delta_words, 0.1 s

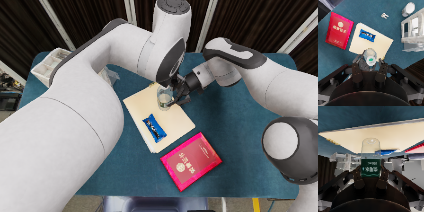R 28 760 327, -85 34 -41, 44 0 -90, 56. L 23 618 323, -2 100 -3, -83 0 56, 56. Camera 856, 0 93 35, 100 0 0

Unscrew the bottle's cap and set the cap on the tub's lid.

R right 0 tipaway 0 close 40 L down 4 away 2 tipaway 2 tipright 1 close 40
